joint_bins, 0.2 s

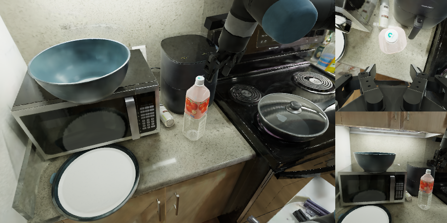R joints -202 -101 103 -104 -84 -20, 484 -26 353, 22 2 -98, -2 -100 -2, 62. Camera 124 418 683, 61 -42 -67, -57 -82 0

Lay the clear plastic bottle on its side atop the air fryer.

128 130 127 126 129 122 186
